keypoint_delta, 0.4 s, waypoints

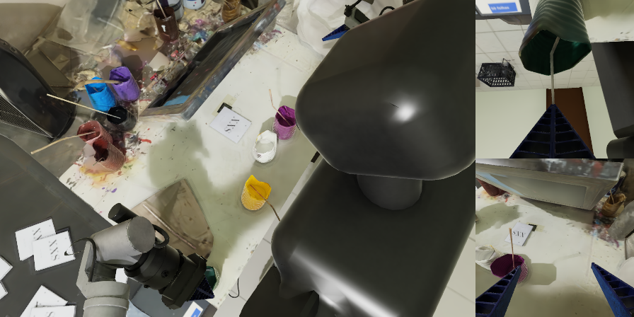R 239 718 585, -80 57 19, 24 1 97, 103. L -65 805 -44, 53 78 -33, 56 -2 83, 2. Camera 958, 0 94 35, 100 0 0

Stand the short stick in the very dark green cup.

L496523507498500496503500503
